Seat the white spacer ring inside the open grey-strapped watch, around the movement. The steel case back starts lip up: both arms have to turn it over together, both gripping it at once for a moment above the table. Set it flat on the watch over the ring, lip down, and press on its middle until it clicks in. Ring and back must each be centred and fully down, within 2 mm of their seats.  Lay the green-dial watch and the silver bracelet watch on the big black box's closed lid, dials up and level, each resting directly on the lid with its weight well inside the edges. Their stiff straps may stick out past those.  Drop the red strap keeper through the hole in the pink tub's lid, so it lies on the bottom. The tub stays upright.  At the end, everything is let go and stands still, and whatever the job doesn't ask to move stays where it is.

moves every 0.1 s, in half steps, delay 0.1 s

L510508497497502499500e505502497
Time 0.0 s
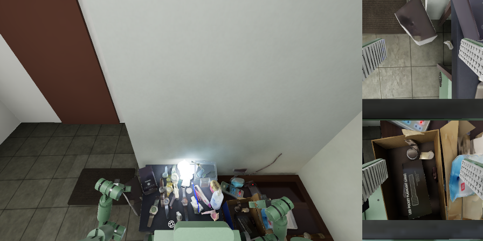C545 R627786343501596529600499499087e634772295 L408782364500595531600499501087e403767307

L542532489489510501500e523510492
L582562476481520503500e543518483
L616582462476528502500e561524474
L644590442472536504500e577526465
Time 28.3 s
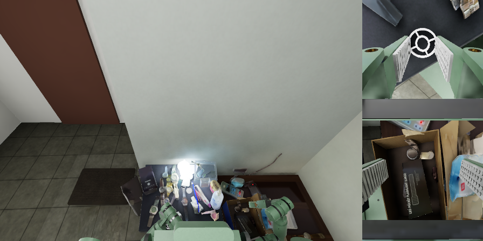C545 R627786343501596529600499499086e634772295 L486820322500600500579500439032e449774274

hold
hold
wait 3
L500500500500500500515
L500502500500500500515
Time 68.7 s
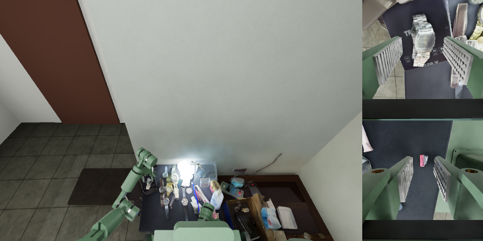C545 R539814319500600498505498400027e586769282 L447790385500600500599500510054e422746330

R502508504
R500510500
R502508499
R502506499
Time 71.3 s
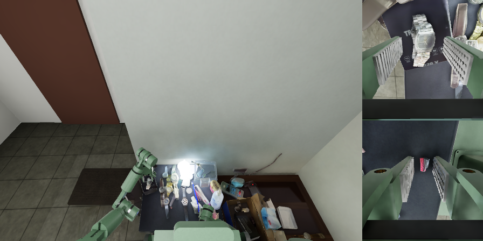C545 R539819320500600499506499400025e592771285 L447790385500600500599500510054e422746330

R500500500500500500495
R502498499500500500495
R502498499500500500495
R500500500500500500495
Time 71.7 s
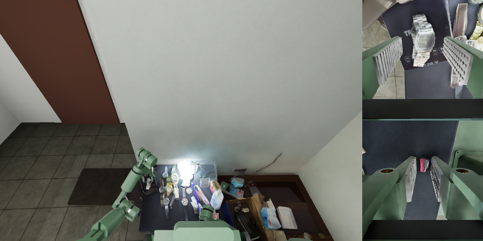C545 R539819320500600499506499400017e592771285 L447790385500600500599500510054e422746330

R500500500499500498495
R500500500499500498495
R498500501500500500495
R500500500500500500495
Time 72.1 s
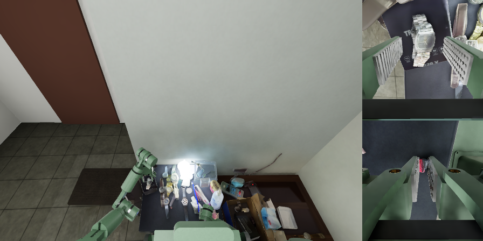C545 R539819320500600498506498400011e592771286 L447790385500600500599500510054e422746330

R502500499500500500495
R500500500500500500495
R500500500500500500509
R500498500
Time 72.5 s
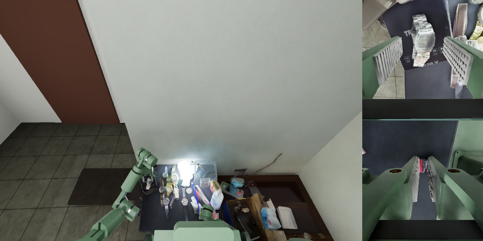C545 R539819320500600498506498400010e592771286 L447790385500600500599500510054e422746330

hold
hold
R500496500
R500492500
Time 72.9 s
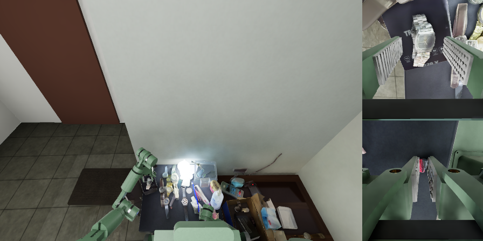C545 R539819320500600499506498400010e592771286 L447790385500600500599500510054e422746330

R500488500
R500486500
R498482501
R498478501e498494517
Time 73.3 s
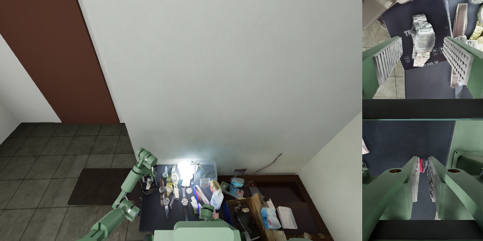C545 R539816320500600498506498400010e591770286 L447790385500600500599500510054e422746330

R500476500e499492519
R501478502
R498488501
hold
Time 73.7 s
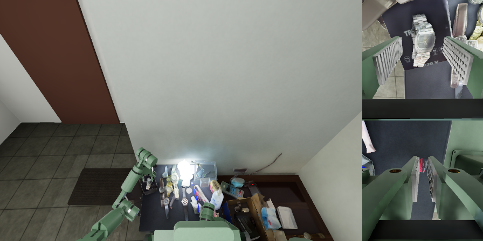C545 R539812320500600499506498400010e590769289 L447790385500600500599500510054e422746330

hold
hold
R500496516500508500500e499496510
R499488560503524501500e494484535
R495474612508544502500e491468564
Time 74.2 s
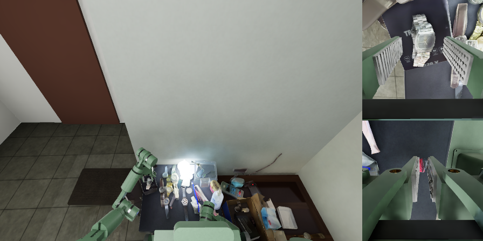C545 R539811323500600499500499400010e589767292 L447790385500600500599500510054e422746330

R492458643510558506500e490452585
R488442654507564510500e488440591
R486430649507562512500e486430587
R483426628505556513500e488432575
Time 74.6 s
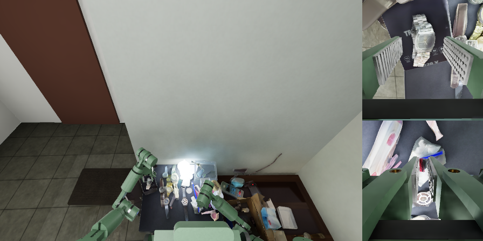C545 R537801354495600505456503410010e587757308 L447790385500600500599500510054e422746330

R483434598502544512500e489440556
R488458554500524509500e494464531
R496484518500508504500e499488510
R499498503
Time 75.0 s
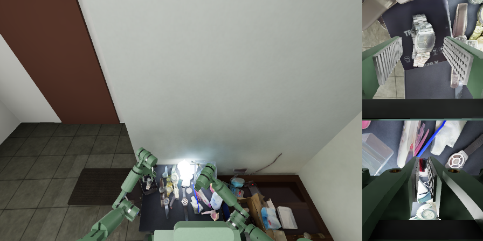C545 R534790371490599509434500425010e585747319 L447790385500600500599500510054e422746330

hold
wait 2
R568508533493522492500e526492522
R694510584481562483500e575474559
R711500583481566485500e585468563
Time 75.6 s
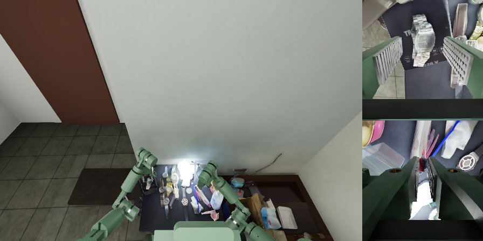C545 R547791377495600505423499436010e589745322 L447790385500600500599500510054e422746330

R595494537493530495500e540484528
R520498507499506498500
hold
hold
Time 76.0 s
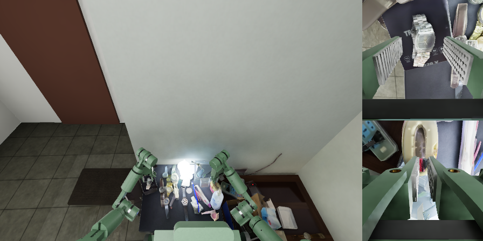C545 R567791384500600500411500454010e598742329 L447790385500600500599500510054e422746330

hold
R508502493500502500490
R515504485500504500490
R515510485500504500491
R511516487500504500491
R507514492500504500491
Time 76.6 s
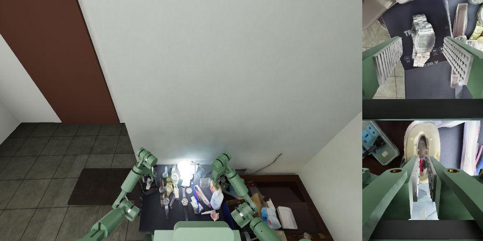C545 R569792382500600500410500456010e599745327 L447790385500600500599500510054e422746330

R503512496
R500510500
R500508500
R500504500
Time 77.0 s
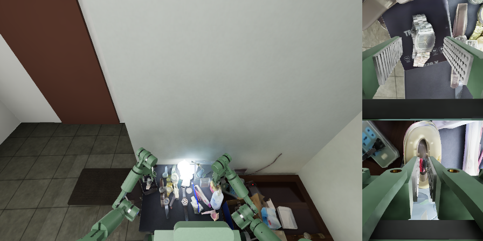C545 R570795381500600500410500457010e600747326 L447790385500600500599500510054e422746330

R500504500
R500502500500498500515
R502500499500498500515
R502500499500500500513
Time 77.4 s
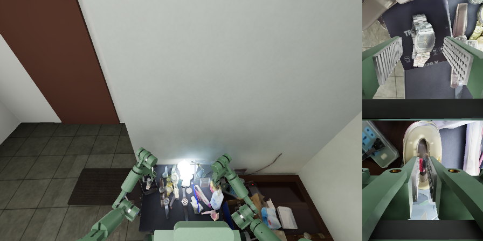C545 R570795381500600500410500457015e600747325 L447790385500600500599500510054e422746330

hold
hold
hold
hold
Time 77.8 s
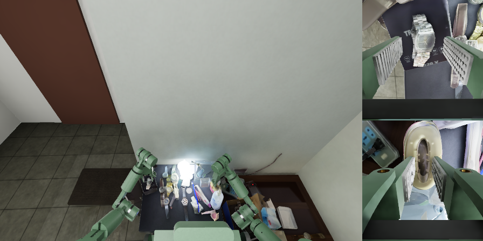C545 R570795381500600500410500457022e600747325 L447790385500600500599500510054e422746330

R500498500500500500529
R500494500500500500529
R500488500500500500521
R498486501500500500505
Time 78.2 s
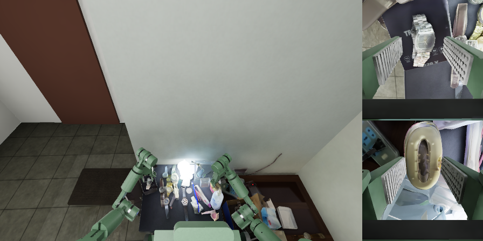C545 R570794381500600500410500457049e600747326 L447790385500600500599500510054e422746330

R498482501
R500478500
R498478501
R498478501
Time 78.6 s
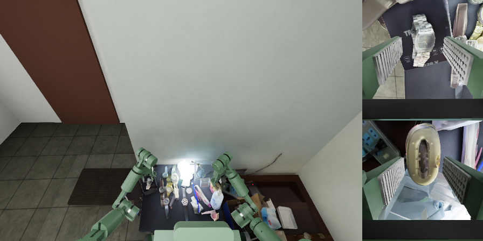C545 R570790381500600500410500457050e599745327 L447790385500600500599500510054e422746330

R498478501
R496478500e486490503
R493480499e483488502
R491480500
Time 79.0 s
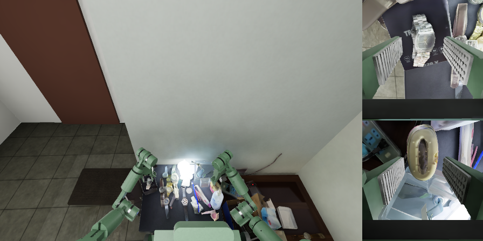C545 R569786381500600500410500457050e597743328 L447790385500600500599500510054e422746330

R494488501
hold
hold
hold
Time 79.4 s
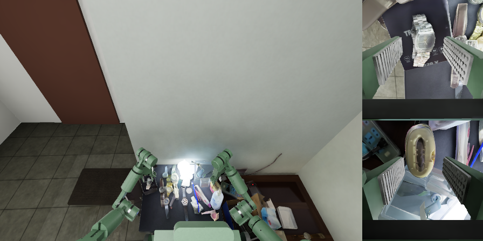C545 R568784381500600500410500457050e595741329 L447790385500600500599500510054e422746330

R480508502500492500500e493498499
R428526505501472502500e472490495
R373548505502450504500e449482489
R348562496503440505500e436478483
R350564488505442504500e434476479
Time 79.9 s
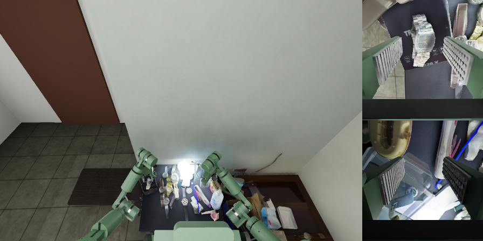C545 R548792382497600501425499434050e589739327 L447790385500600500599500510054e422746330

R382554484505452502500e446478480
R427534487504470500500e465484485
R474512494502490499500e485494494
R497502499
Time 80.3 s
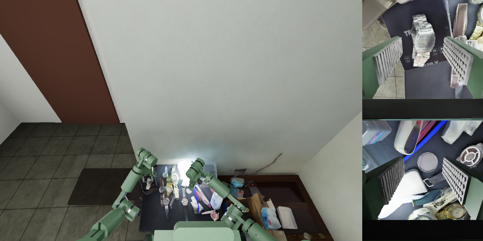C545 R527801380495600503447500415050e579735324 L447790385500600500599500510054e422746330

hold
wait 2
R490514499500496500500e498496501
R472546499497494499500e491486500
R470566500497494499500e484480500
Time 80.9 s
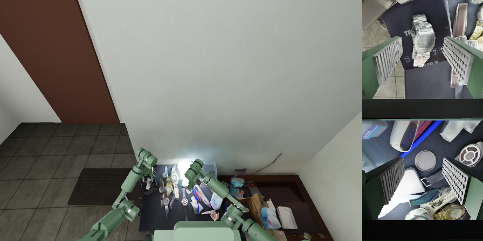C545 R524804380495600503449500414050e578734323 L447790385500600500599500510054e422746330

R486550503e489490497
R496522502e496496497
hold
hold
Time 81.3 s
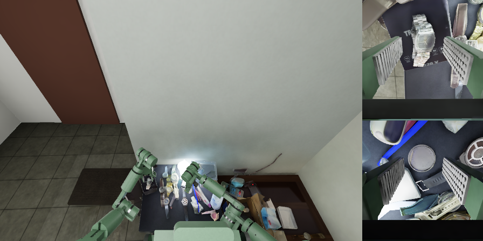C545 R521813380495600502451500413050e576731323 L447790385500600500599500510054e422746330

hold
hold
R503504501502504499500
R504510503502506499500
R503512501500506500500
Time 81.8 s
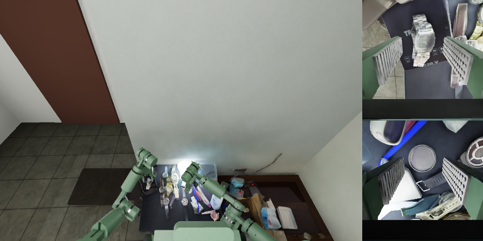C545 R521813380496600503449500414050e576732323 L447790385500600500599500510054e422746330

R503512501
R503506501
R502506499500504500500
R500508500
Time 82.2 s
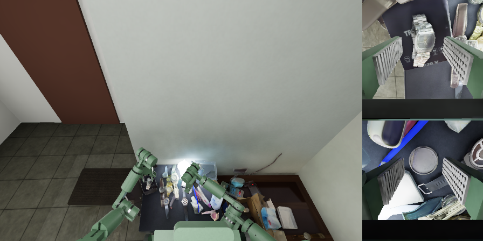C545 R522815380496600503447500415050e576733323 L447790385500600500599500510054e422746330

R500508500500504500500
R500508500
R500506500500502500500e507494508
R500506500500504500500e507494508
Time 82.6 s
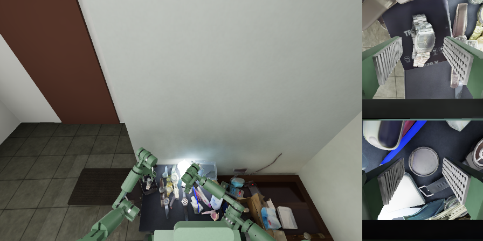C545 R522817380495600503445500417050e576733322 L447790385500600500599500510054e422746330

R504506503
hold
R500504500
R500504500
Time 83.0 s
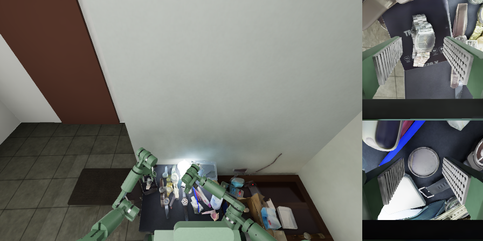C545 R522818381496600503443500418050e577733323 L447790385500600500599500510054e422746330

R500504500
R500506500
R500504500
R500504500
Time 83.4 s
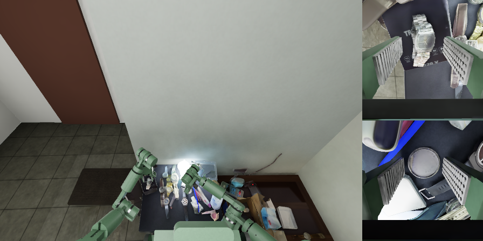C545 R522819381496600503443500418050e577733323 L447790385500600500599500510054e422746330

R500504500
R502504499
R500504500
R500504500e504492507
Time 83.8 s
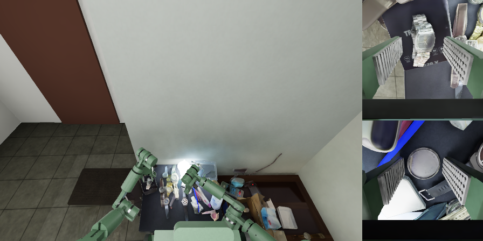C545 R522820381496600503443500418050e577733323 L447790385500600500599500510054e422746330

Re507492508
R504500503
hold
hold
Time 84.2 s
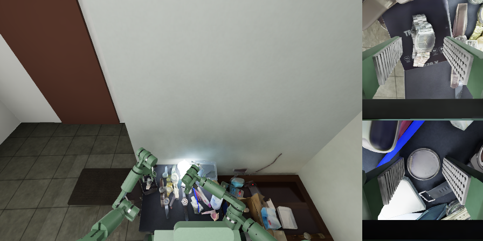C545 R522820381496600503443500418050e578732324 L447790385500600500599500510054e422746330

hold
hold
hold
hold
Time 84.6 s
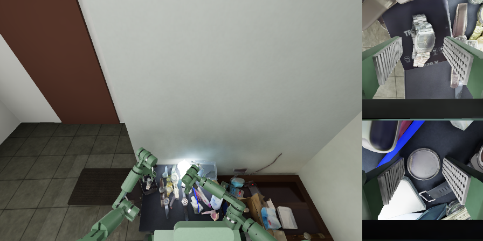C545 R522820381496600503443500418050e578732324 L447790385500600500599500510054e422746330

R500502500
hold
hold
R500502500
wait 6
R500502500
hold
hold
hold
hold
R500498500
R500496500
hold
hold
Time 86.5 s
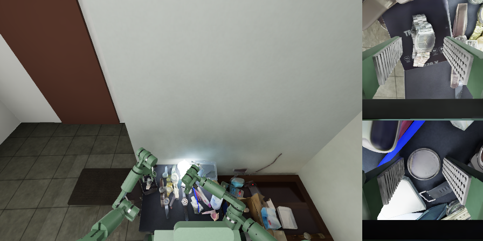C545 R522820381496600503443500418051e578732324 L447790385500600500599500510054e422746330

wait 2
R500500500500500500495
R500500500500500500495
R500500500500500500495
R500500500500500500495
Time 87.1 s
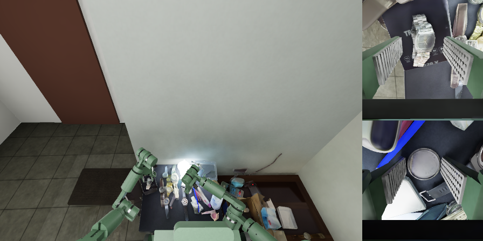C545 R522820381496600503443500418046e578732324 L447790385500600500599500510054e422746330

R500500500500500500495
R500500500500500500495
R500500500500500500495
R500500500500500500495
